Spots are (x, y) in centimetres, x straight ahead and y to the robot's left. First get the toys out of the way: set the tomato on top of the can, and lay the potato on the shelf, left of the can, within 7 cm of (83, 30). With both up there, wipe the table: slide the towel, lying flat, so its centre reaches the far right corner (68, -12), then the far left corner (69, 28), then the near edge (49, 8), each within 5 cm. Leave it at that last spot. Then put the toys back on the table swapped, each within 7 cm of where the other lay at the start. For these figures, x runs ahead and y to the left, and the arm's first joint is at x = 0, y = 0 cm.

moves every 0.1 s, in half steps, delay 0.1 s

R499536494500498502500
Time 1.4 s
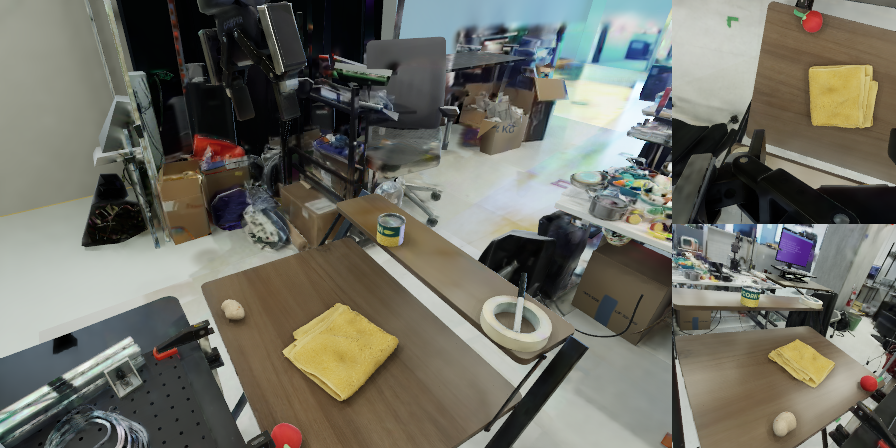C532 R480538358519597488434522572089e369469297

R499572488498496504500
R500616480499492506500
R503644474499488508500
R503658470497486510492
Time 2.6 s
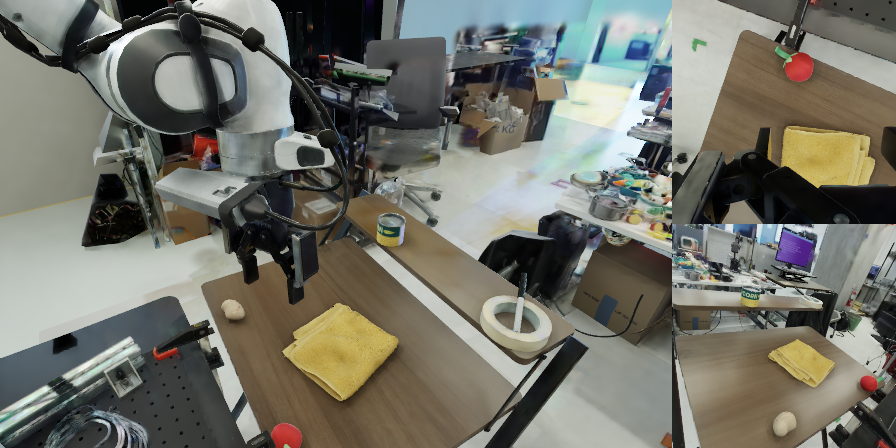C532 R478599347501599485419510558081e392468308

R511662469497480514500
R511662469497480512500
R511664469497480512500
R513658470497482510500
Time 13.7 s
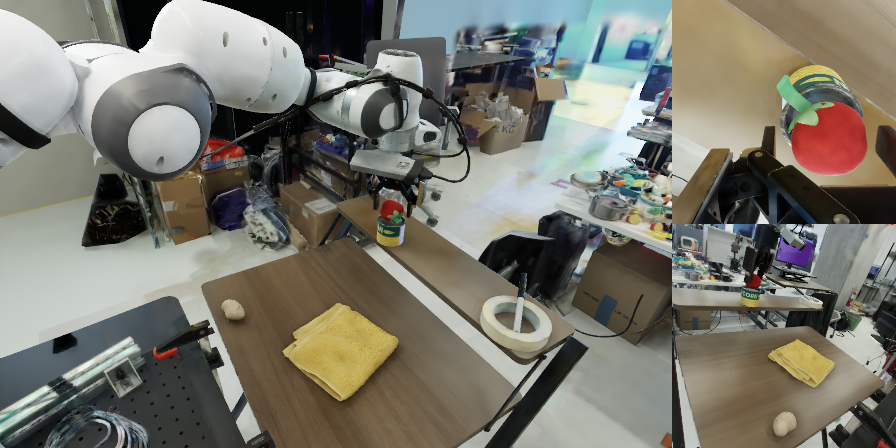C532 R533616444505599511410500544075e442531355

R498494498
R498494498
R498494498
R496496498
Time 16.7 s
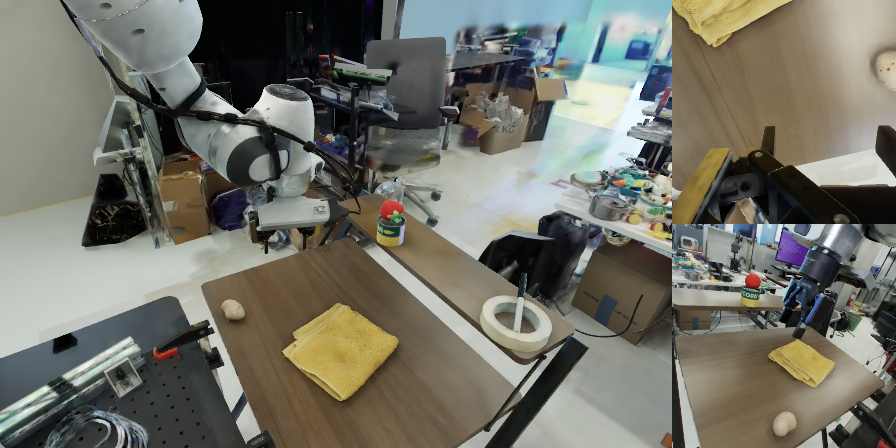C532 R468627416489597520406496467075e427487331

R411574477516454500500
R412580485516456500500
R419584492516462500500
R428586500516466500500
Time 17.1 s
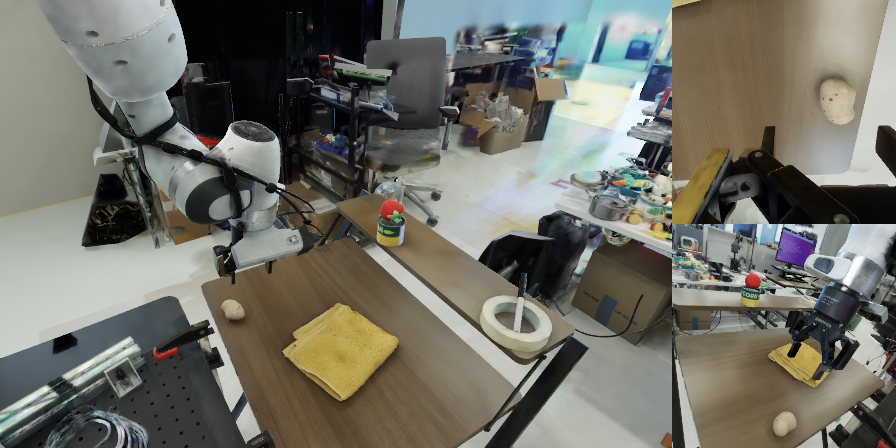C532 R450638408483597520416496446075e430488330

R451576511514474501500
R472566519512480501500
R497544528510488499500
R515528533510492497500
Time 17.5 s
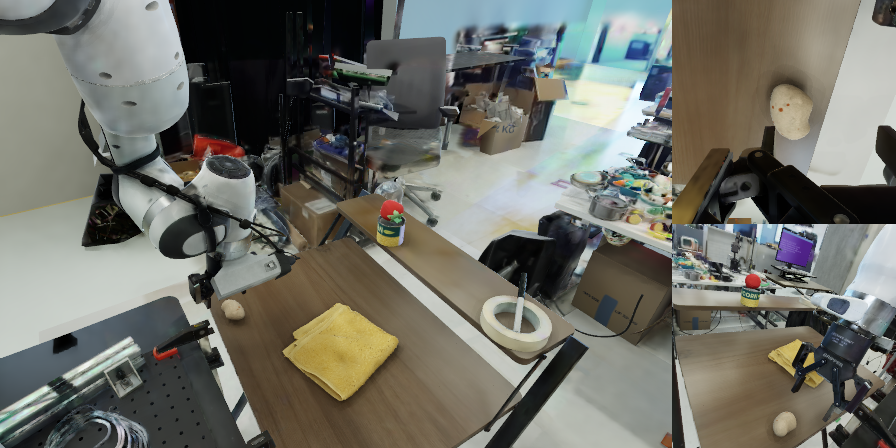C532 R439648405479596521422497438075e434493331

R528516533508496497500
R532510533506496495500
R533508531506498495500
R533508531506498495500
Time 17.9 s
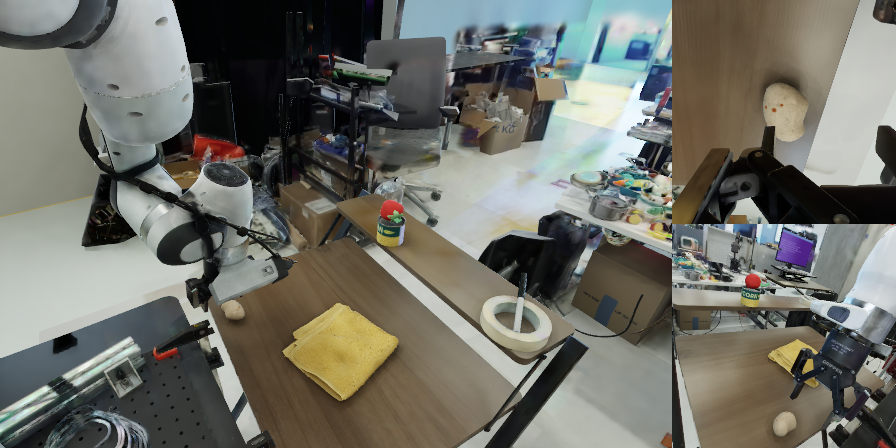C532 R439649406479595521423498437075e436495332

R529508529506498497500
R523508526
R514506517
R505504510
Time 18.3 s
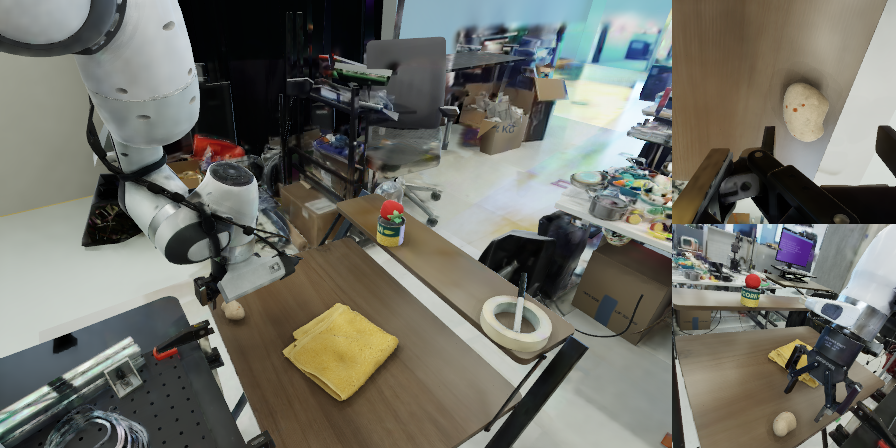C532 R442650409481595524423500436075e437496333

hold
hold
R498496498
R498496496
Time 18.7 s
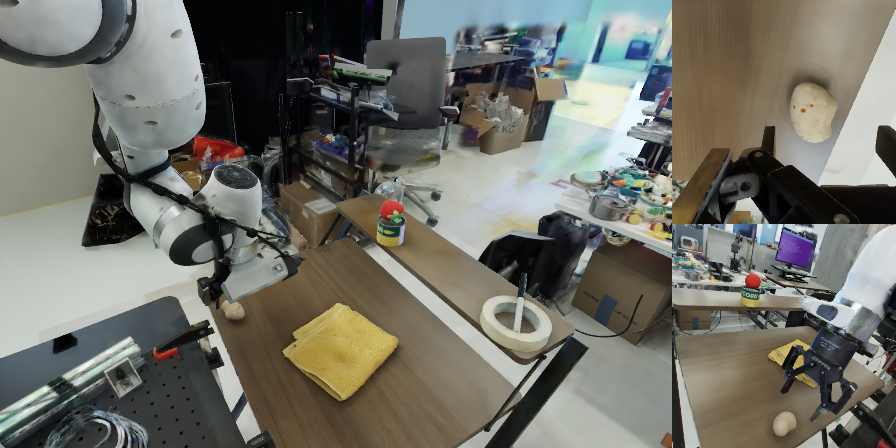C532 R442651410480595524423500436075e438498334

R498496496
R500496496
R500496496
R500496496
R500496496
R500496496
R498520504
R497546512
R494562517
R490574523
R491570525
R495562525
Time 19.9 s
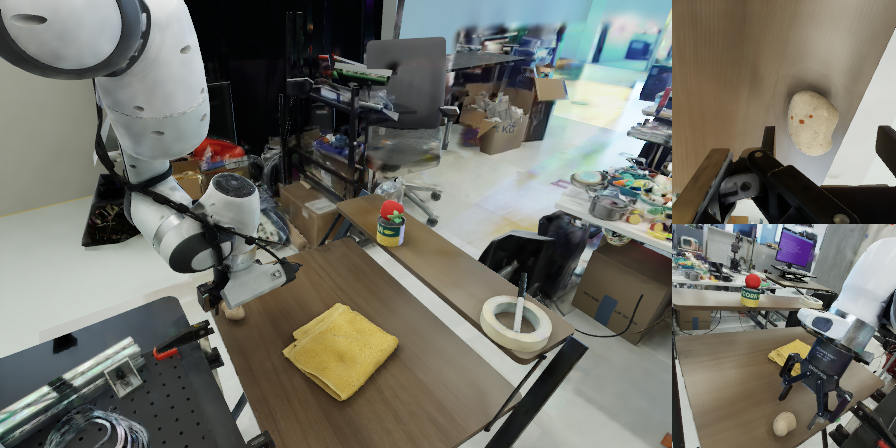C532 R441657411481595523424500435075e439501337

R500546520
R504530516
R505520512
R505514510
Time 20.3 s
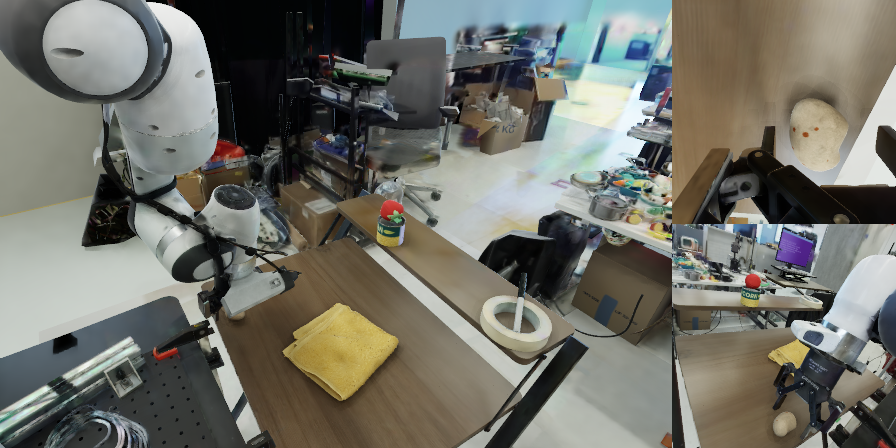C532 R440661412480595523423500436075e440505340

R503514508500500500460
R503514508500500500460
R501514506500502500460
R501510506500502500460
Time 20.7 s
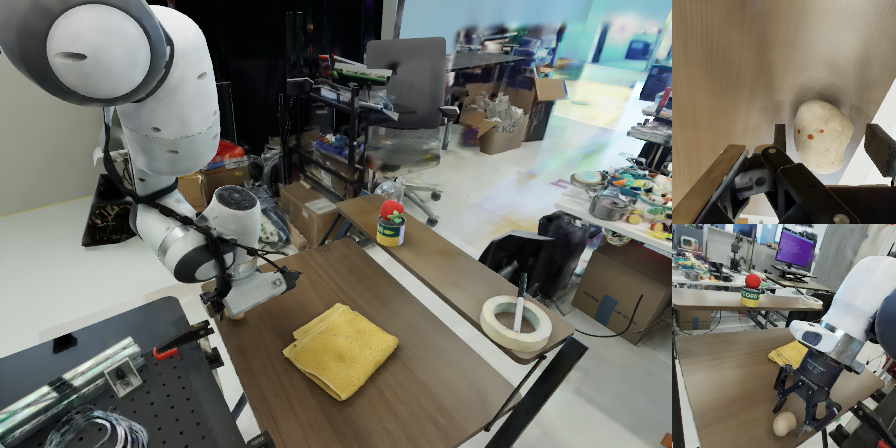C532 R441662412480595523424500435050e441506341

R498506504500502500460
R498502502500502500460
R500498502500502500468
R500498500500502500468
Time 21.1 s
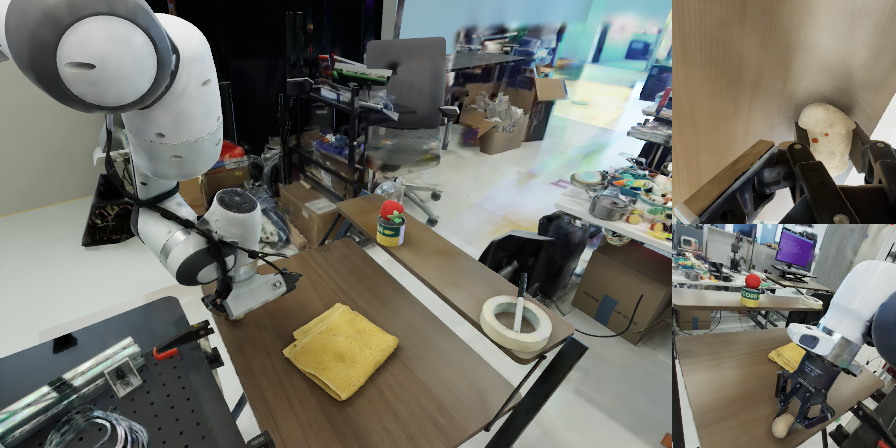C532 R441663413480595524423500436033e441508341

R500498500500500500468
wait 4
R504466502500502500490
R509434507500504500490
R540408532500516502490
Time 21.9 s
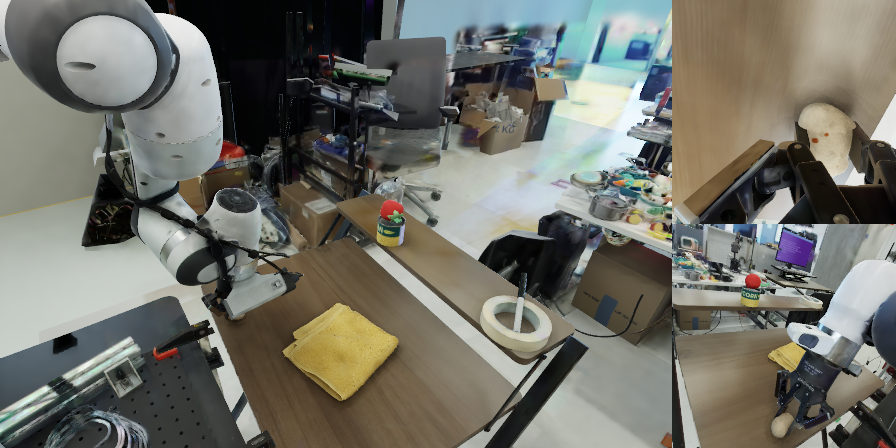C532 R441662414481595524423501437033e440506341

R566392549500524502490
R587394563500536504490
R598402574500542504490
R597416580501548506490
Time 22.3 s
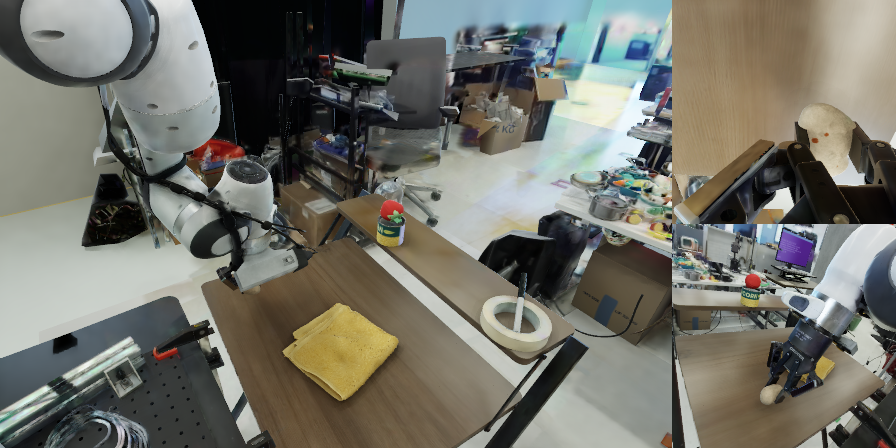C532 R454648425487595530414504450033e438501339

R593426583501550508490
R591438583501552508490
R591444583501552508490
R589450583501554508490
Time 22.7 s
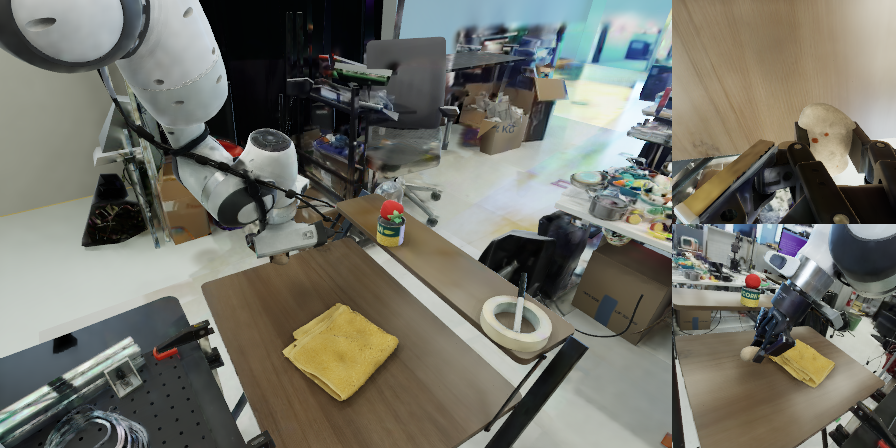C532 R470638438495594535403505475033e435500342

R589454583501554508490
R592460587503554508490
R594468589503554508490
R598474594503554510490
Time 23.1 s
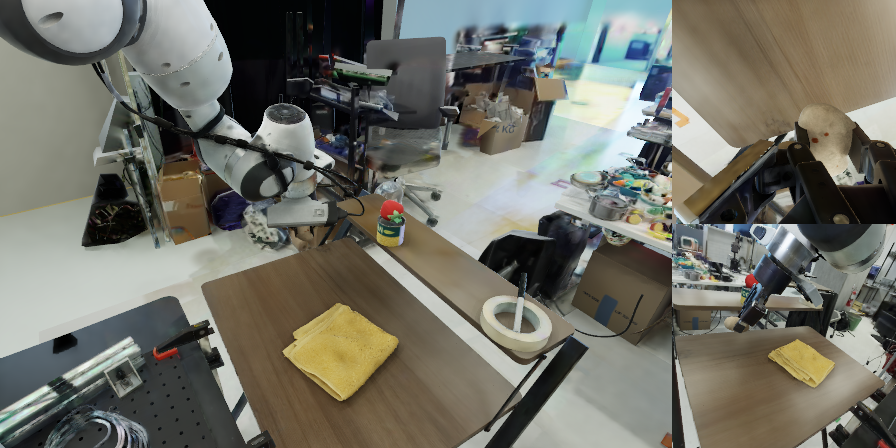C532 R485629450506593537400505503033e431503349

R605478598503554510490
R612482605505552510490
R616484609505550508490
R610496605505542508490
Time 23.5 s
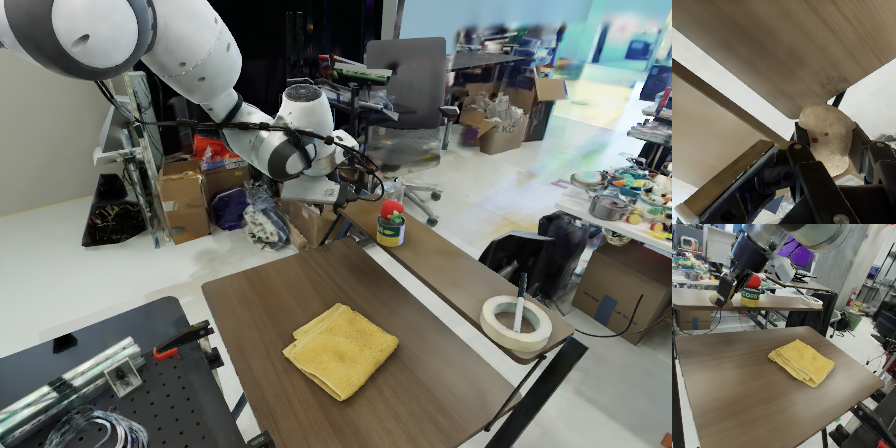C532 R501623463515592537405504530033e430511357

R603506600503536508490
R583524582503526508490
R569536565503520506490
R545546544501512506490
